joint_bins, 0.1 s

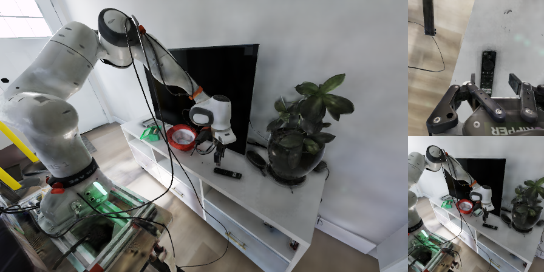R joints 4 50 -41 -115 59 142 7, 437 -351 98, 0 3 -100, 99 12 1, 66. Camera -97 -588 633, 72 44 -54, 48 -88 -8

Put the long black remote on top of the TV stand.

128 128 128 128 127 128 128 194
